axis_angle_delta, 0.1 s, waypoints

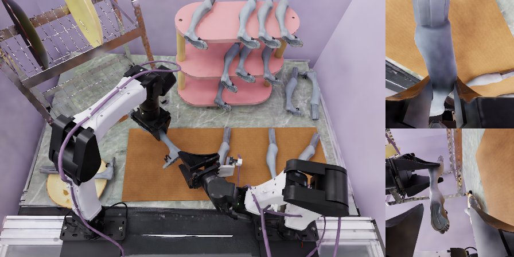R 185 26 134, 87 47 -15, -16 -1 -99, 67. L 274 105 147, 5 5 -100, 77 -64 1, 29. Camera -184 19 944, 52 -2 -86, 0 -100 3

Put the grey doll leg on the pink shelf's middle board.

right position: 0.6 1.5 1.3; rotation: 0.72 -0.22 0.66 3.1; gripper: 6.8
left position: 0.0 0.0 0.0; rotation: -0.57 -0.38 -0.73 0.6; gripper: 0.0
